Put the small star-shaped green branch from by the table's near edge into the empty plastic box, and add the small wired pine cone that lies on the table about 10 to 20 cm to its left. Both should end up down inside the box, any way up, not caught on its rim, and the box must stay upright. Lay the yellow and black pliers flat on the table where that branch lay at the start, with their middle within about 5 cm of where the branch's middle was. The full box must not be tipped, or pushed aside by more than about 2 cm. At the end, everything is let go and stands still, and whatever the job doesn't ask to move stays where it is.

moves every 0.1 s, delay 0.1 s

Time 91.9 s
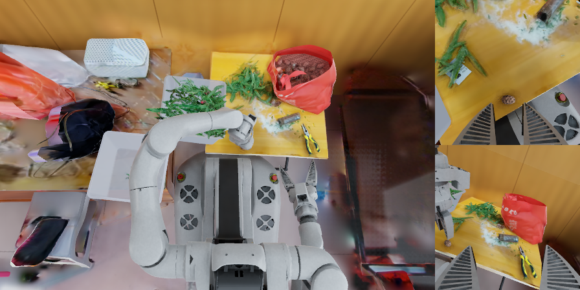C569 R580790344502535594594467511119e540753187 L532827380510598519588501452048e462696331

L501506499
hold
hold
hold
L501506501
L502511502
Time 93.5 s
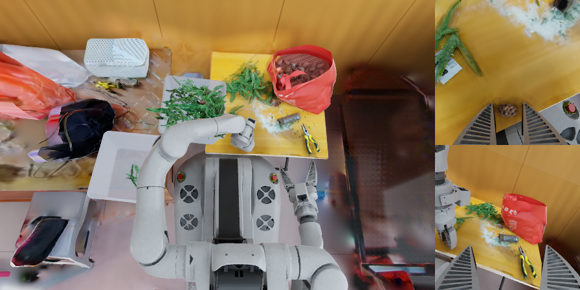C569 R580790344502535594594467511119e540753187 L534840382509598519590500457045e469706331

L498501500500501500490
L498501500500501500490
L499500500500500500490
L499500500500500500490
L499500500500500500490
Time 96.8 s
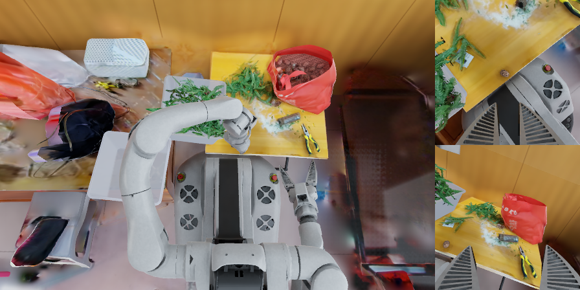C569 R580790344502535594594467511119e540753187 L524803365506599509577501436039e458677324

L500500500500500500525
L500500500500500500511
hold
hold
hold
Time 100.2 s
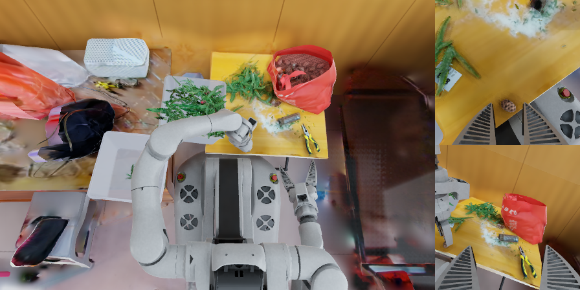C569 R580790344502535594594467511119e540753187 L533834380512598518581501441049e462705332

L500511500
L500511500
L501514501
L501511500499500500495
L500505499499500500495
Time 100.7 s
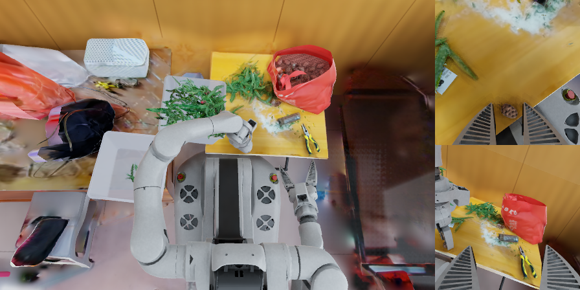C569 R580790344502535594594467511119e540753187 L533839381513598518581500441047e464708332

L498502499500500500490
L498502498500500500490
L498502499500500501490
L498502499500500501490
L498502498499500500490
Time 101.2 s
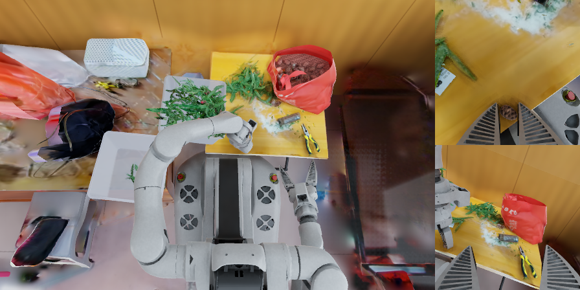C569 R580790344502535594594467511119e540753187 L534840381513598518581500441029e464708332

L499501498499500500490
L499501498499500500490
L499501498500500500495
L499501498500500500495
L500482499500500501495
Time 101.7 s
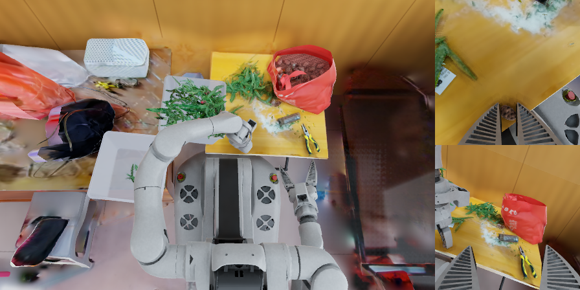C569 R580790344502535594594467511119e540753187 L533840381513598518581500442026e463707332

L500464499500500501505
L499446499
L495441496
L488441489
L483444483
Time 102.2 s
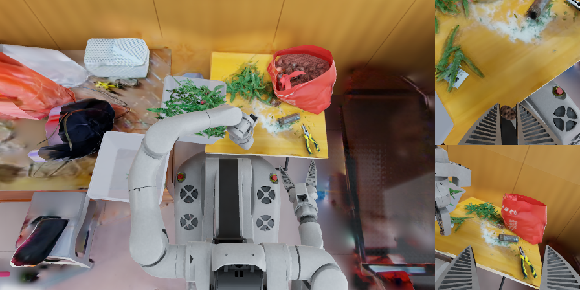C569 R580790344502535594594467511119e540753187 L531821378512598517581501442026e458696331

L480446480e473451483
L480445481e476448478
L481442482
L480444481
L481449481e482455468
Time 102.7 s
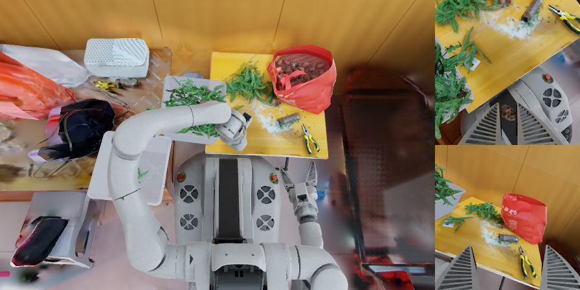C569 R580790344502535594594467511119e540753187 L521795366512598517581500441026e445675322

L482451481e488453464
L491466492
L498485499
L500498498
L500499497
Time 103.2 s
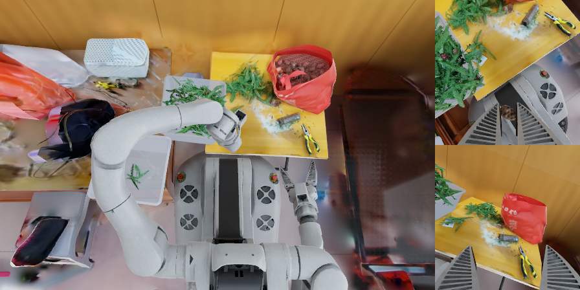C569 R580790344502535594594467511119e540753187 L516781360512598519581501442026e440662312

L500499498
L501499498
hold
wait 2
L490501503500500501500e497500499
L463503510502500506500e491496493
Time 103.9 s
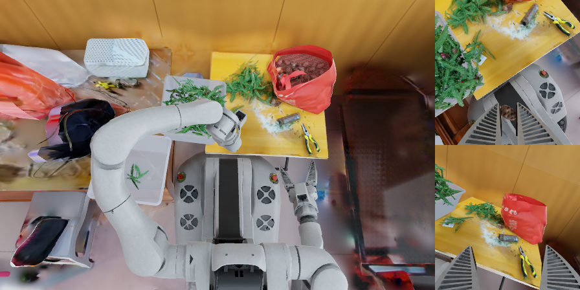C569 R580790344502535594594467511119e540753187 L515781360512598518581501442026e439661311

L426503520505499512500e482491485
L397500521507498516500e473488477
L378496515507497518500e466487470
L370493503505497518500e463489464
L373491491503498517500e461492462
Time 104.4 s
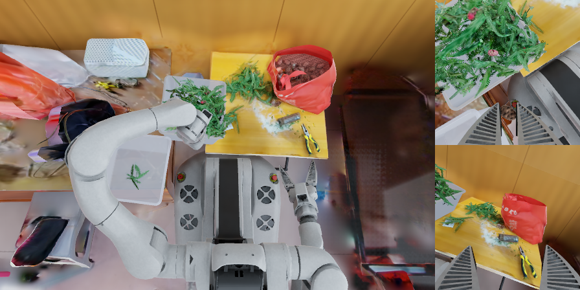C569 R580790344502535594594467511119e540753187 L468784366486596524580525445026e428658303

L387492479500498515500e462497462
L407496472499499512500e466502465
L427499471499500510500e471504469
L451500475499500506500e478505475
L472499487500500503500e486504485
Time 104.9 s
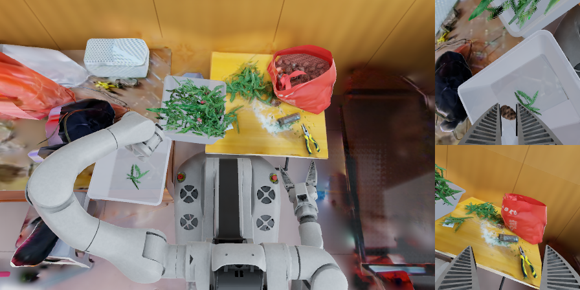C569 R580790344502535594594467511119e540753187 L418784353463591521573542446026e412657287

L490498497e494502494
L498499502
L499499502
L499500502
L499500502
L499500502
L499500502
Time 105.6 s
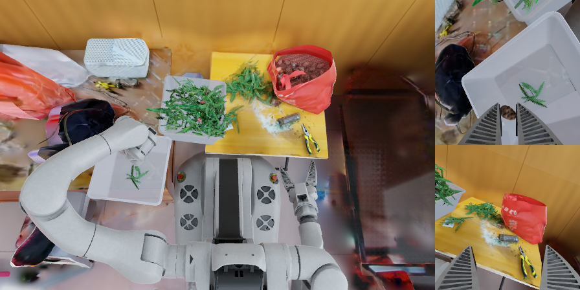C569 R580790344502535594594467511119e540753187 L413784351462590521572543446026e409658284

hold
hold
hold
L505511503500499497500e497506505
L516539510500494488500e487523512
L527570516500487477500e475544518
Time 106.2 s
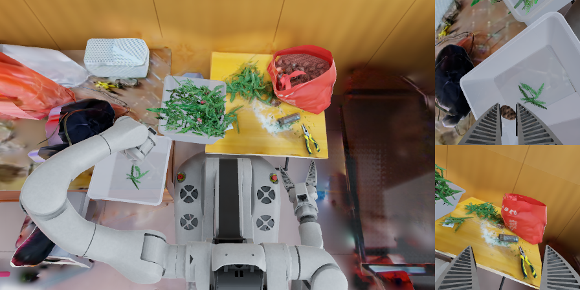C569 R580790344502535594594467511119e540753187 L414788352465591521575541447026e407661285

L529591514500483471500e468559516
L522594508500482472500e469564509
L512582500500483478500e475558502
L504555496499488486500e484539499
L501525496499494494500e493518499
